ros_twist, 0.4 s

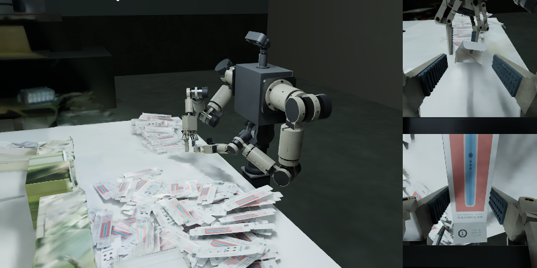R 364 -99 92, 11 40 -91, -83 -47 -31, 49. L 331 -22 120, 17 -93 -33, -99 -15 -8, 62. Camera 944 1677 861, -32 -88 -34, -94 34 0

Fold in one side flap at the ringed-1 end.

right_twist: {linear: {x: -0.002, y: 0.008, z: 0.004}, angular: {x: 0.00, y: 0.04, z: -0.26}}
right_gripper: {position: 0.034}
left_twist: {linear: {x: 0.014, y: 0.002, z: 0.001}, angular: {x: 0.00, y: -0.14, z: 0.00}}
left_gripper: {position: 0.067}
